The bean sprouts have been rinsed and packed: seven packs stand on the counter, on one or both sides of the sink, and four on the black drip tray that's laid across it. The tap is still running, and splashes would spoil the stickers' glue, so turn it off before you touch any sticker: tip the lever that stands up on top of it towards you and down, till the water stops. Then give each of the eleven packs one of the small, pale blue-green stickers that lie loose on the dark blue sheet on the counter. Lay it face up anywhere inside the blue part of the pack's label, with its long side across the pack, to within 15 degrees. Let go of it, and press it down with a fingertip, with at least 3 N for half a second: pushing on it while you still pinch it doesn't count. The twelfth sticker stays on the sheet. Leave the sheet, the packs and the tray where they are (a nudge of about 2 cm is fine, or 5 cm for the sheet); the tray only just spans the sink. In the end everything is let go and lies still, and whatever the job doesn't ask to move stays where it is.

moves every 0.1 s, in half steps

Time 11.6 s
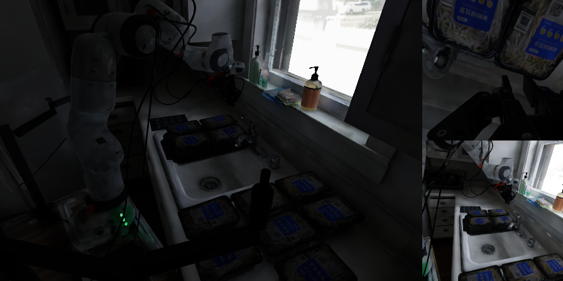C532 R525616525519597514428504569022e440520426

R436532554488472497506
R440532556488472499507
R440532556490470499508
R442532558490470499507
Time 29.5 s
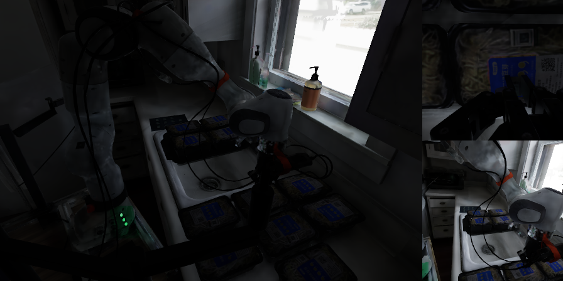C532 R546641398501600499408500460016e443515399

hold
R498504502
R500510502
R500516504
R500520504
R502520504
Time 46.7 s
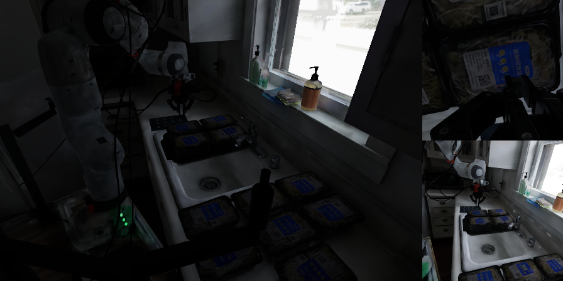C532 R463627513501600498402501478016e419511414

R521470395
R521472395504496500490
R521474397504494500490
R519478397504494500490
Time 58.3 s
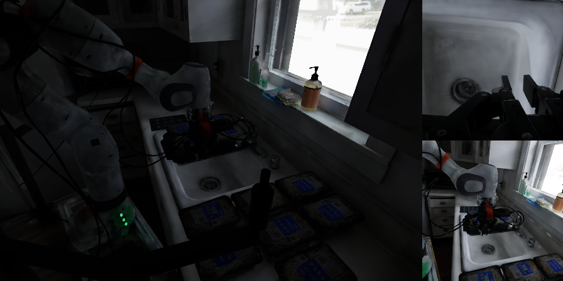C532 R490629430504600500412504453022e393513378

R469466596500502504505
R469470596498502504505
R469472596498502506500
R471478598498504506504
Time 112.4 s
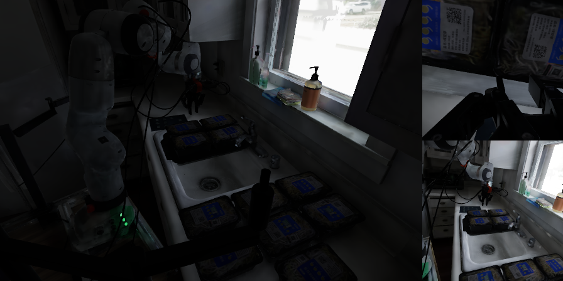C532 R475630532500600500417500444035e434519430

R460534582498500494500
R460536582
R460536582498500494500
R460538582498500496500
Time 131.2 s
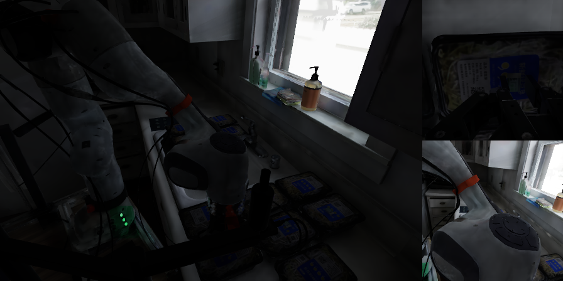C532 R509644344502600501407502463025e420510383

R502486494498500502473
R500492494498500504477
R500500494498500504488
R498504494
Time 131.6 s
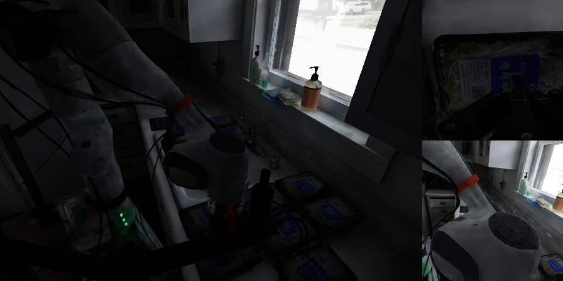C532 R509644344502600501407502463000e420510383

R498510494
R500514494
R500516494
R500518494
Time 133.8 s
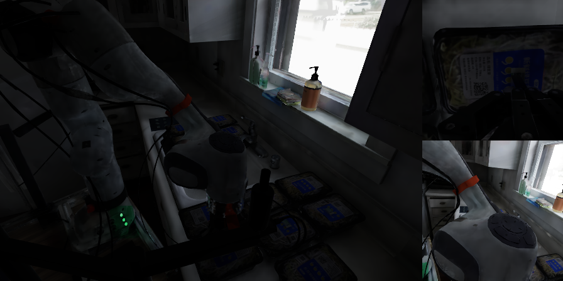C532 R509645348502600501407503463000e419510383

R474456588
R468454590500506502500
R466456590500506500514
R462458586498506500500
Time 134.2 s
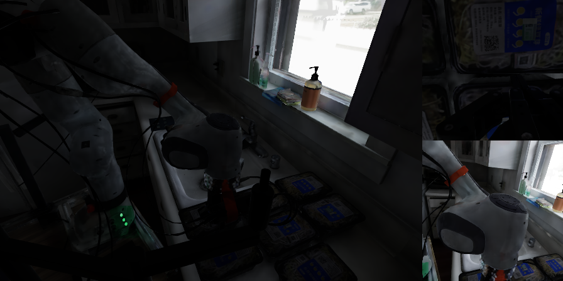C532 R507640362502600503407503464009e408510381

R460460584498506502500
R460462584496506502495
R460464582496506502494
R463466578494506502500
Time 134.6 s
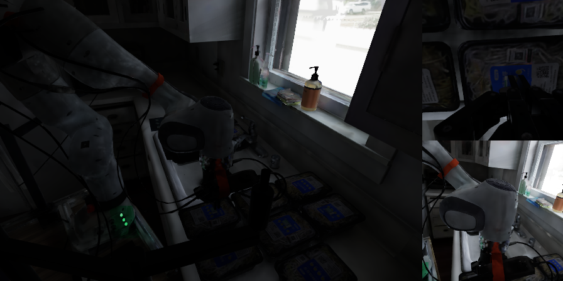C532 R504635377503600505407504465008e399511380

R461468578494506502500
R463470578494506502500
R463472580494506504500
R464474582494506504508
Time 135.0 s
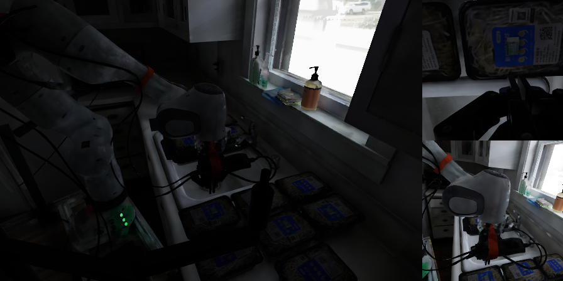C532 R500632390503600504406504465010e392513379

R464474586494506504508
R464474588496508502505
R464476590496508502504
R464476588496508502500
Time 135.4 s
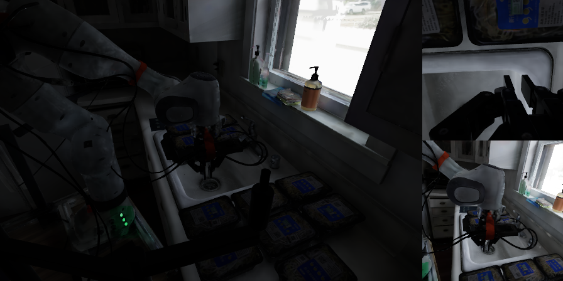C532 R496629404503600503406504466019e389514378

R464478586496508504500
R466480586496508504500
R466482588496508504500
R466482586496508504500
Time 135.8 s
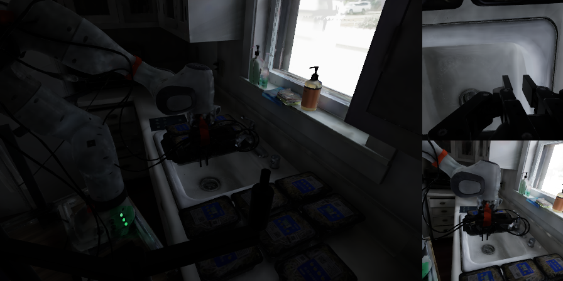C532 R493627418503600503406504467021e388515377

R466484586496508504508
R468482586496508504508
R470482584494508504505
R472482586494506504504
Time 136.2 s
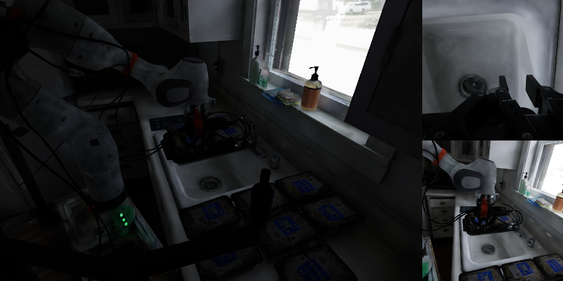C532 R488625432503600504405504468029e389514377

R474482588494506504500
R476484589494508504500
R478488591492508505505
R480492593492508505505
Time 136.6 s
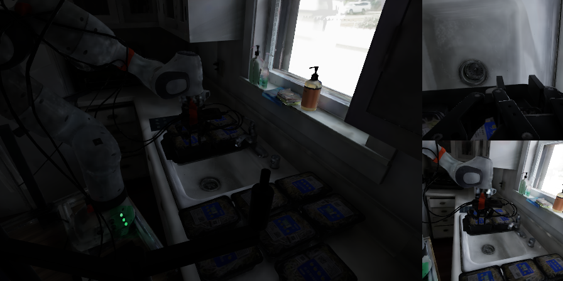C532 R484623445503600505405505469036e391513378

R482494593492508505500
R482496595492508505500
R483498597492506505500
R483500599492506503500
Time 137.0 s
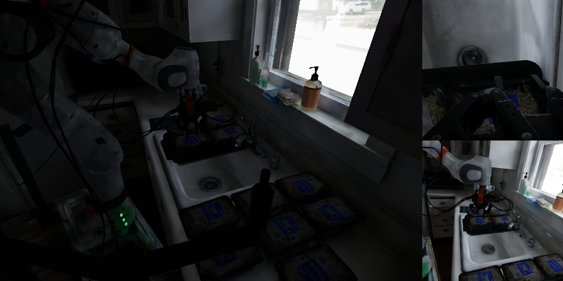C532 R480622459503600504405504470038e396511382

R483502601494506504500
R483504603494508504500
R483506605494508504500
R483510605494508504500
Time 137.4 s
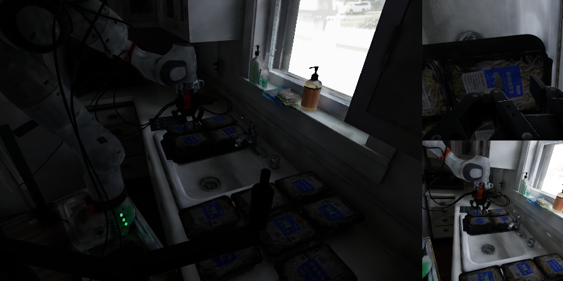C532 R476622472502600503404503471038e401510388

R483512609494506504500
R483514607496506502500
R481516609496506502500
R481518609496508504500
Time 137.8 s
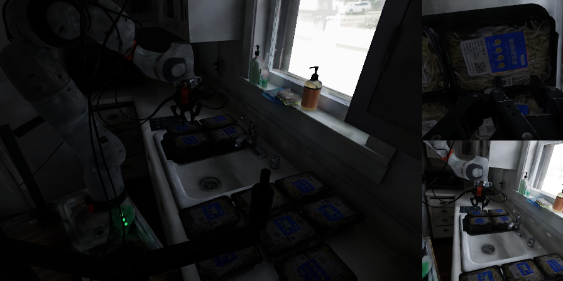C532 R473622484502600502404503472038e407509395

R479518609496508504500
R480520611496508504500
R480522611496506504500
R481524609494506502500
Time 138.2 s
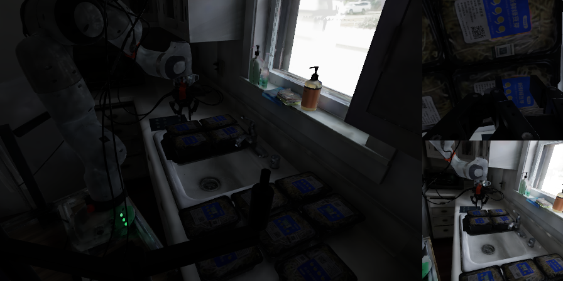C532 R469624500501600503403502474038e413509404

R481528609494506502500
R483530609494506500500
R485532607494506500500
R487534607494504500500
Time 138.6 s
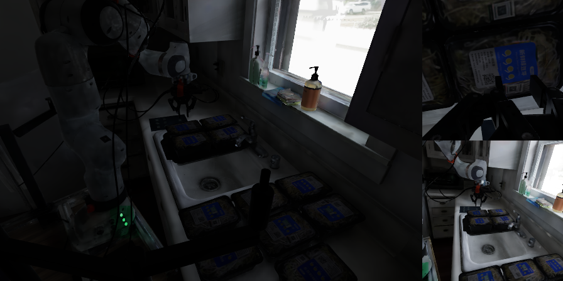C532 R465627514500600503403501475038e419511414

R487536607494504500500
R487538607494504500500
R485542607494506500500
R485544607494506498500
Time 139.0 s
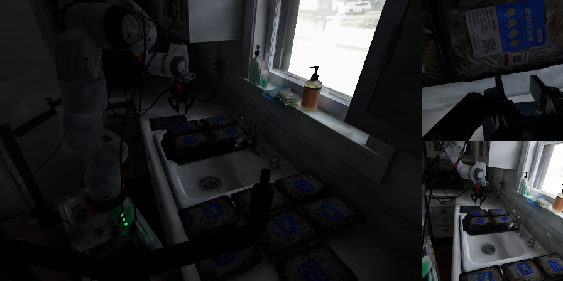C532 R462631528500600503403501476038e425515424

R485544605494506498500
R483546603494506500500
R483548603494506500500
R485550601492506499500
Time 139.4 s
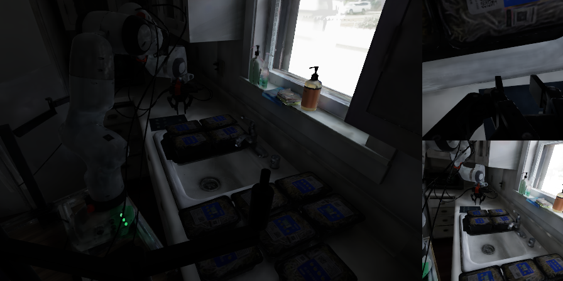C532 R459635542500600503403501477038e430521434

R485552599492506499500
R485556597492506499500
R488556595492506499500
R488560593492506497500
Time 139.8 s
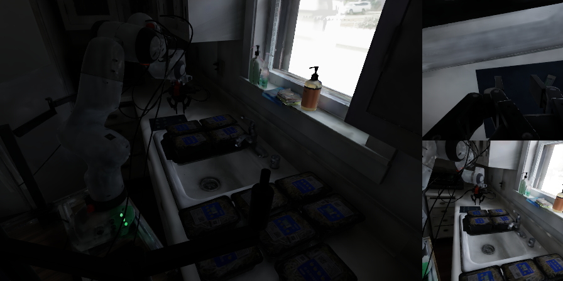C532 R455641555499600503402500478038e434529445

R490562592490506497500
R490566590490506497500
R494568586492506497500
R499566576492506497500
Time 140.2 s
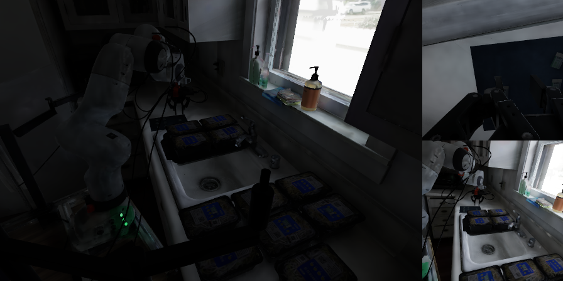C532 R452649567499600503402499478038e435539455

R502562564492506497500
R504554552492508495500
R505546542492508495500
R506534530492506495500
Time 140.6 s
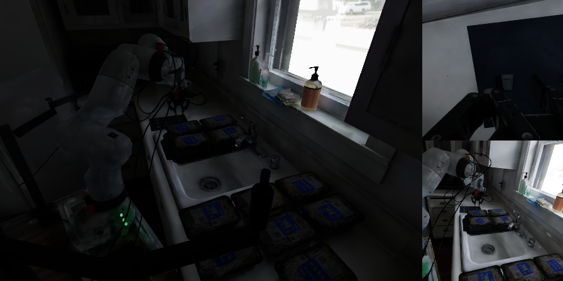C532 R451655575498600503402499479038e436547461

R507532522492506495500
R509530515492506495500
R509532511492506495500
R509532511492506495500
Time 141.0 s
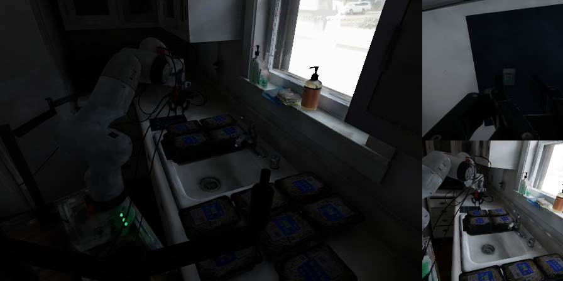C532 R451657578498600503402498479038e435551464

R507534509492506493500
R507534509492506493500
R506530506492506493500
R508524503492506495500
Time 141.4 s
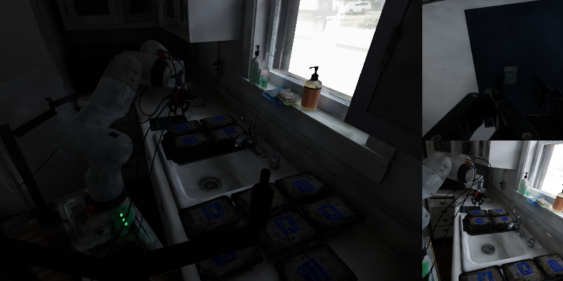C532 R450659579498600503402499480038e435554465

R508520501492504495500
R510516497492504495500
R510516497492504495500
R508516495492504495500
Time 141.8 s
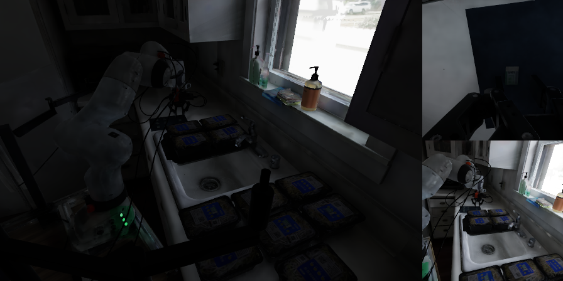C532 R451660579499600501402499480038e435555466

R506514496494504496500
R504512500
R502506500
hold
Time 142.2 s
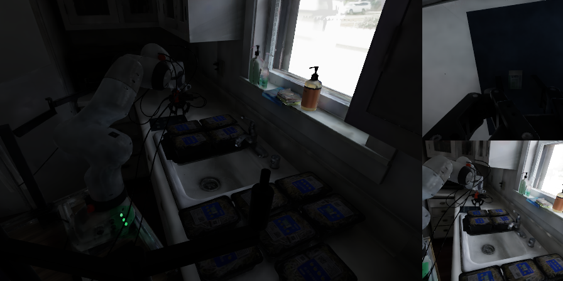C532 R451662579501600499402500482038e435557467

hold
R500496498
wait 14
R498506500
R496514502500498500500
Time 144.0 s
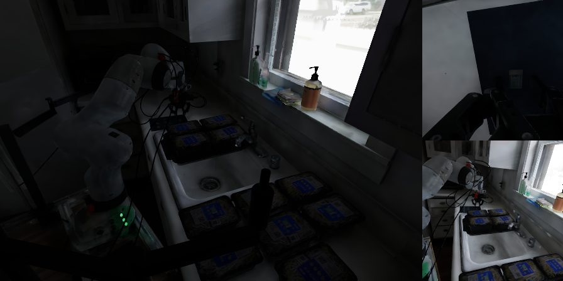C532 R451662579501600499402500482038e435557467

R496518502
R498520504
R500520506
R501520508
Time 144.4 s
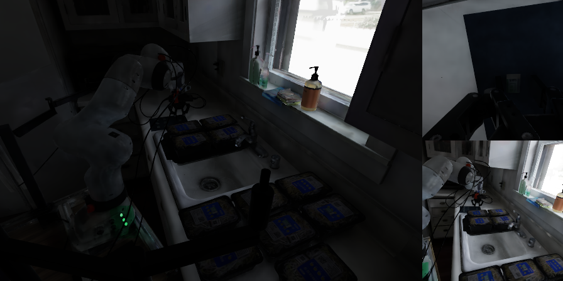C532 R451663578500600498402500481038e435557467

R503520510
R503520512
R503522512
R503526510502498500500
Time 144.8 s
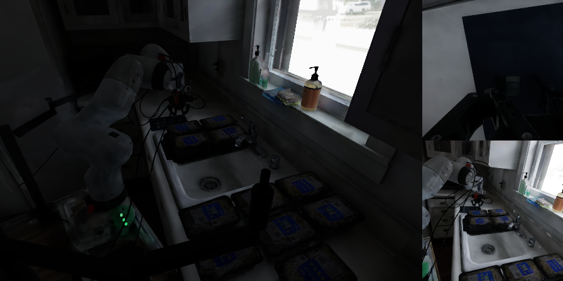C532 R450664578500600498402500481038e435557467

R503528510
R503528512
R503524512
R505520514
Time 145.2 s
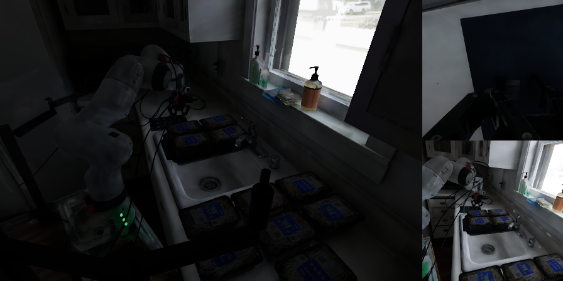C532 R450665577500600497402500481038e435558467

R505520514
R505520514
R505520514504498500462
R505520514504498500462
R501520512502498500467
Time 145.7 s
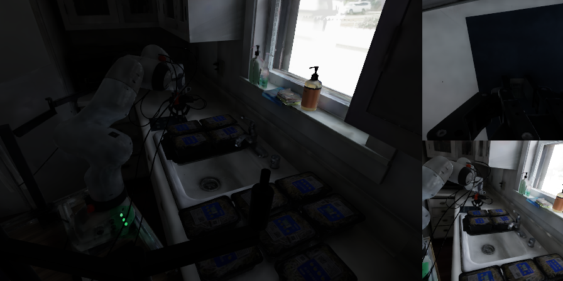C532 R452665578501600498402501481019e435558467

R495522510502498502477
R493522510502498502484
R493522510502498502484
R493522510502498502484
R493522510
R493522510
R493522510
R495506508
R498490506
R502472494504506502490
R509456483504514500490
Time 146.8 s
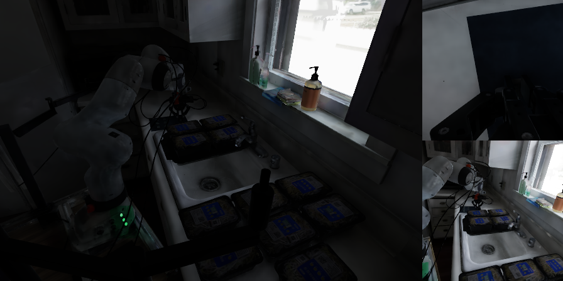C532 R452665578501600498402501482016e435557467

R518436465504526500490
R526422446502536500490
R533408420502542500490
R539400398502544502490
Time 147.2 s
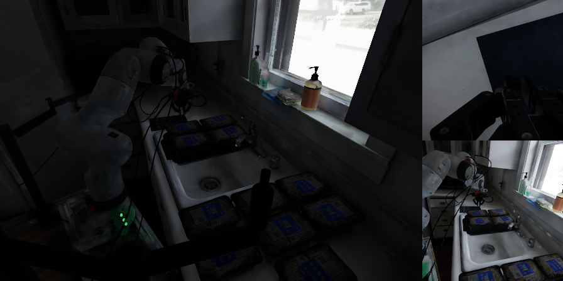C532 R457656573503600499400503497016e436548462

R542400381504546502490
R543404369504546502490
R537418372504542500490
R528432380504538500490
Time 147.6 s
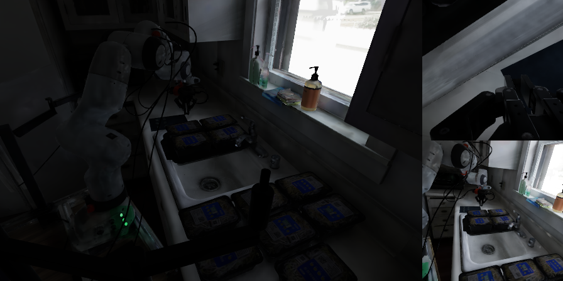C532 R466644557504600499402504518016e435534450

R521442393504534500490
R519450399504532502490
R521452403506532502490
R522452407506532502490
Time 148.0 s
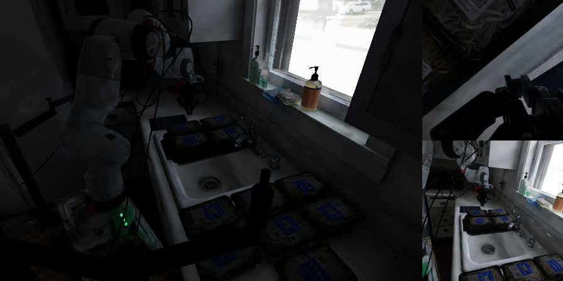C532 R471637543504600498405505532016e433524439

R524452407506532502490
R524454407506532502490
R522456409508532501490
R522458409508532501490
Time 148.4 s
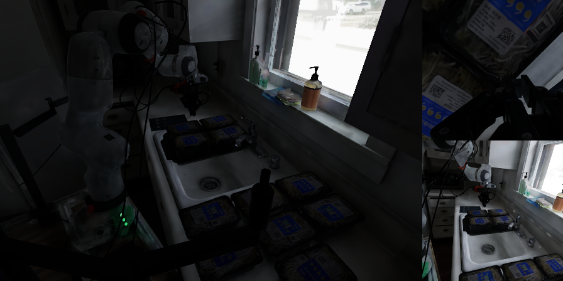C532 R477633530505600498411505546016e430518430

R522460409508532501490
R522460411508530501490
R522462411508530501490
R522464411508532501490
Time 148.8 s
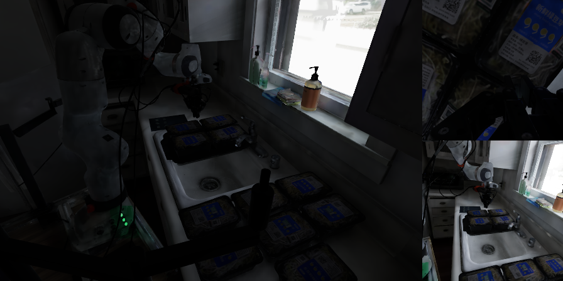C532 R482629518505600498418505557016e427514422

R522466413508532501490
R524466413508532501490
R526468414508530501490
R526468416510530501490
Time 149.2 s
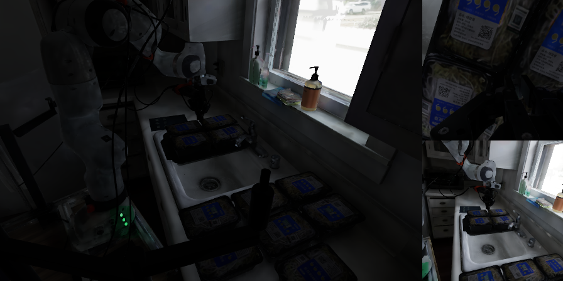C532 R487626505506600498427506568016e423511414

R526470418510530501490
R526472416510532501490
R524472417508530501490
R526474418508530499490
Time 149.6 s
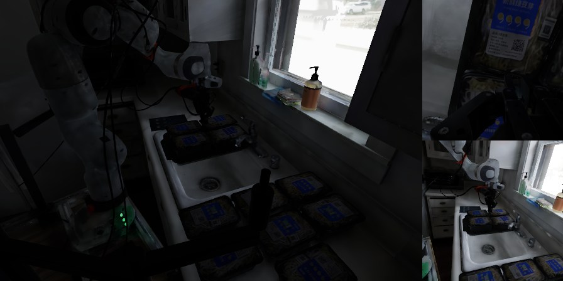C532 R493623489506600499439505579016e419510405

R526474418510530499490
R527476420510530499490
R528478418508532499490
R530478418508532499490
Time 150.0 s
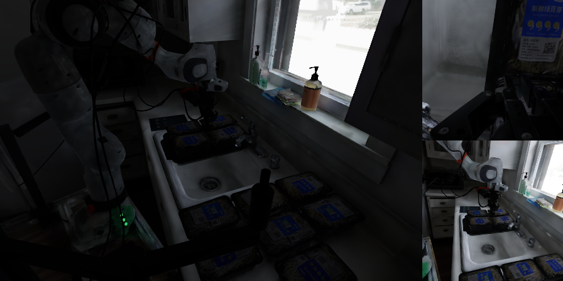C532 R499622476506600499451503587016e416509399

R529478420508530499490
R532480418508530497490
R534480418508530497490
R534482418508530497490
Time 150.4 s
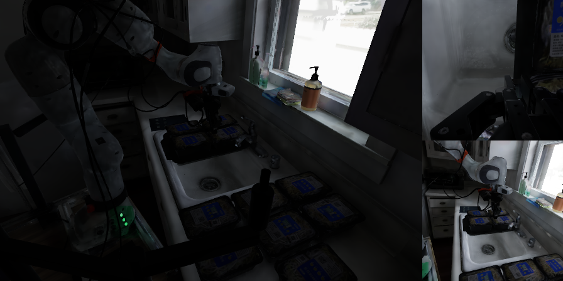C532 R504621463506600501464501593016e412509395

R536482418506530496490
R536484416506530496490
R538484418506530494490
R538486416504528494490
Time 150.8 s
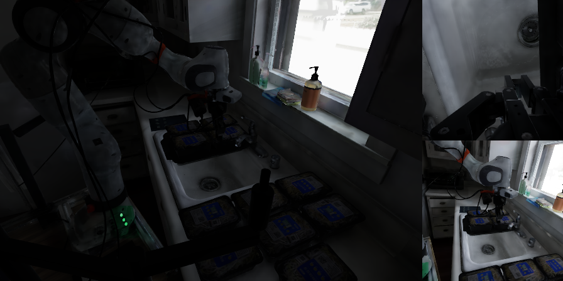C532 R509620450506600502479499598016e410509391

R540486414504528494490
R540486414504528494490
R542488415504530494490
R542488413504530494490
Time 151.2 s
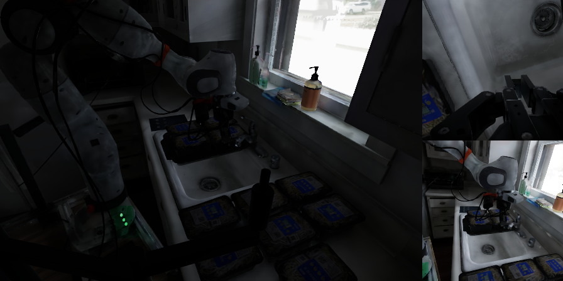C532 R515620436507600503493497600016e409509389

R542488415502530494490
R544490415502530496490
R544490415502528496490
R546492415502528496490
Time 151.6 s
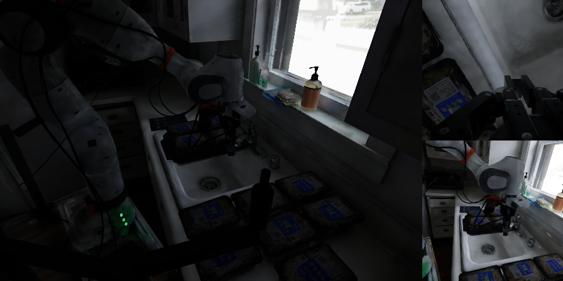C532 R520621423507600504507496600016e409509389

R550494413502528496490
R554496413502530496490
R556496414502530496490
R560496414502530496490
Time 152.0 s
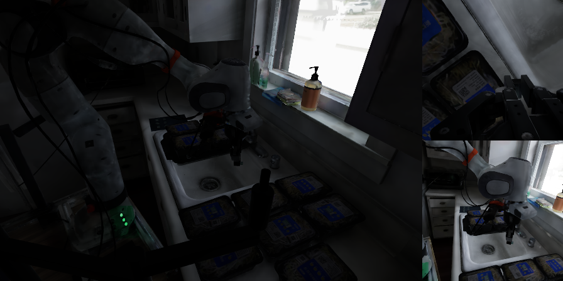C532 R524622409509599505521493598016e410509388

R562498414502530498490
R564498416502530498490
R566500416502530498490
R566500418504532498490
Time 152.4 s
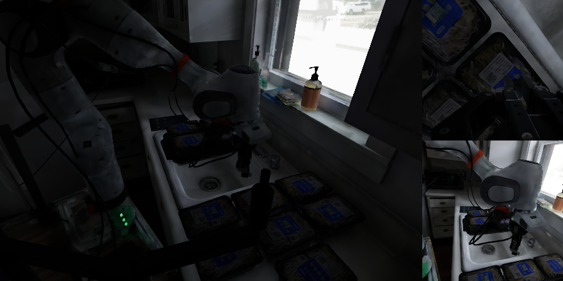C532 R530623396510599504534493594016e414509389

R566502418504532498490
R566502418506532498490
R568504416506530498490
R568504416504530498490
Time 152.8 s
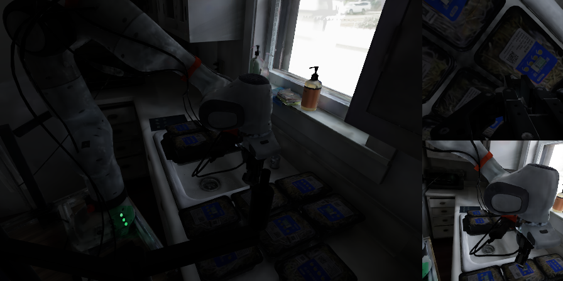C532 R535624385511599505546491588016e419509389

R570504415504528500490
R570506413504528500490
R570508415504528500490
R570510413504526500490
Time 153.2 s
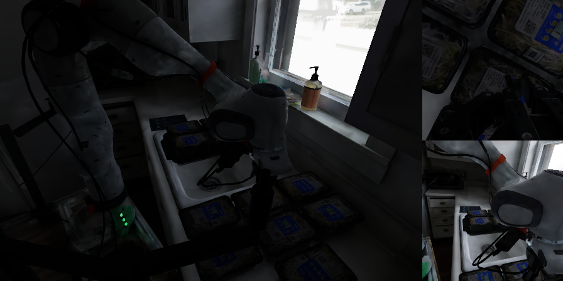C532 R542627371512599505561489578016e429511391

R570510413504526500490
R568512412504524500490
R568512412504524502490
R568514412504524502490
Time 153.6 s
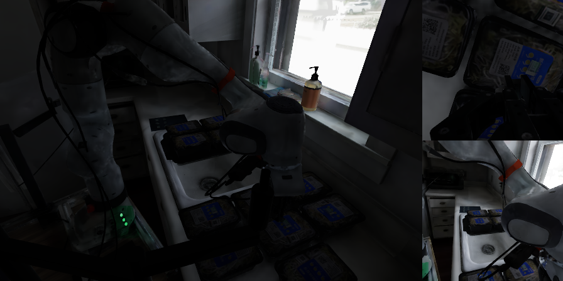C532 R548629357512599504572488568016e439513392

R568516414504524502490
R568518416506524502490
R568520416506522502490
R568520420506522502490
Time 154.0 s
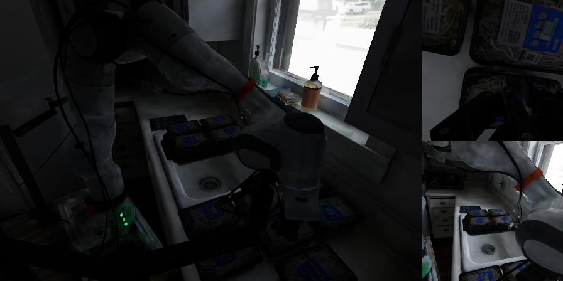C532 R554633345512599504581488557016e449518392

R556514442506514502490
R553514451506516502490
R551512461506516500490
R548510465506518500490
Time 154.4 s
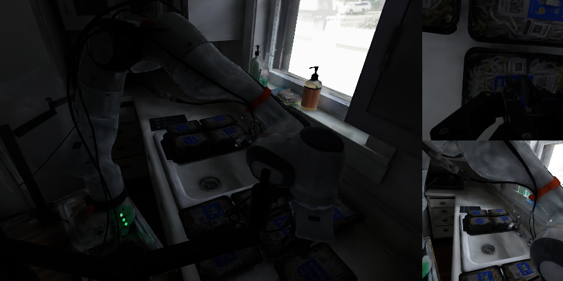C532 R558635337512599504585488551016e456522391

R544510469506518500490
R537504480506514500490
R533506484506510500490
R531506490506508500490
